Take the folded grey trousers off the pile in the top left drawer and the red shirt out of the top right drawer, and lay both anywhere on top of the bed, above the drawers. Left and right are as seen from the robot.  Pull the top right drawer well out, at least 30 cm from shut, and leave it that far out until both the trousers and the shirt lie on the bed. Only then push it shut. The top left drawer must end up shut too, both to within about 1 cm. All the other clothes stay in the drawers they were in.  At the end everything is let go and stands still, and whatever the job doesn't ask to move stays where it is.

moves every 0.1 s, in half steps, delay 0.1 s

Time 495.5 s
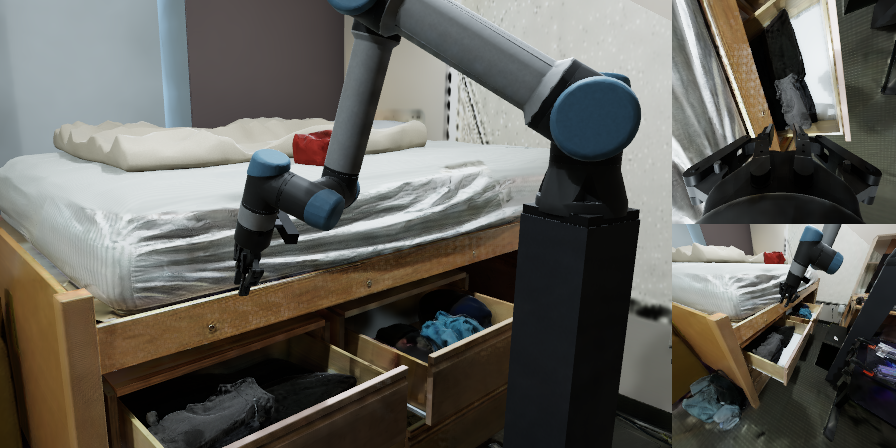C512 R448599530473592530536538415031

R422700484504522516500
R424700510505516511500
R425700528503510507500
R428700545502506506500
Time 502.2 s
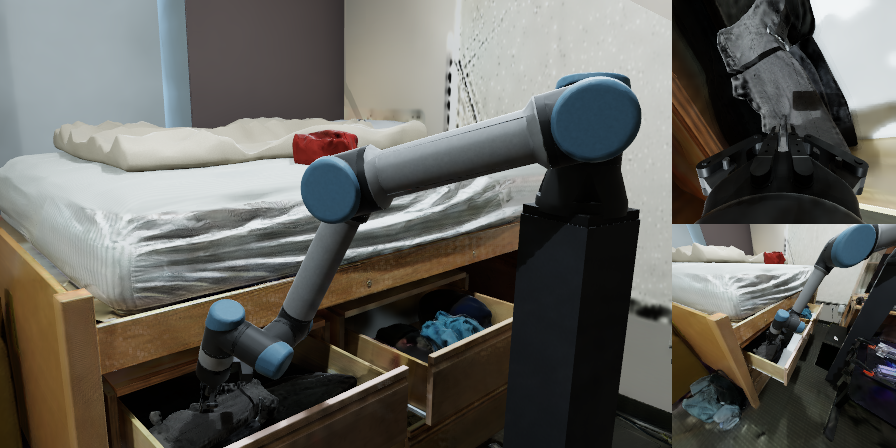C512 R423671543473591532526539411008

hold
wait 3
R508482493
R514464486
R521436476
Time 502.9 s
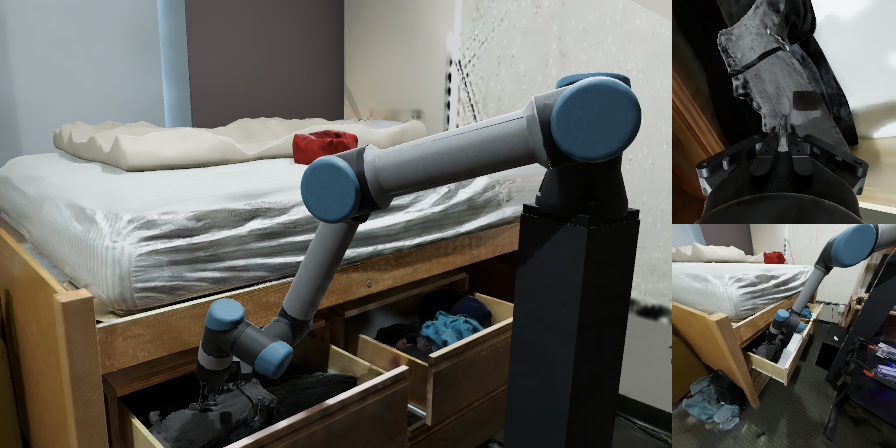C512 R423671543472591532526539411008

R527414470
R536386461
R542362455
R549342450
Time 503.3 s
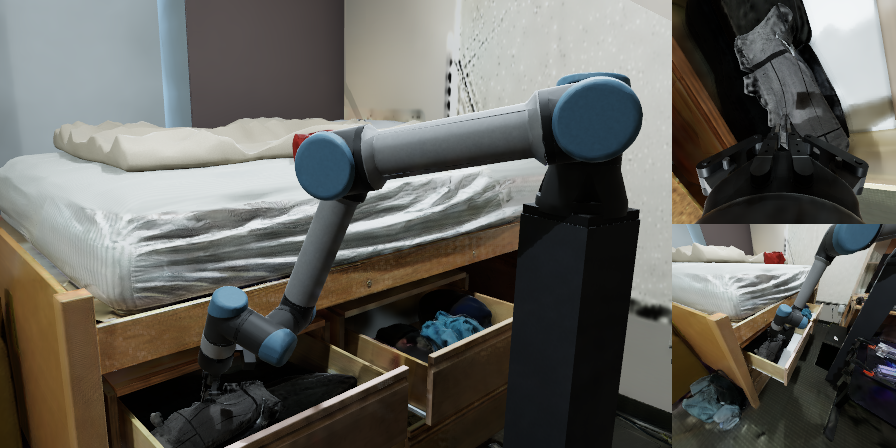C512 R427660540473591532526539411008

R552328446
R553320446
R555316445
R550330449
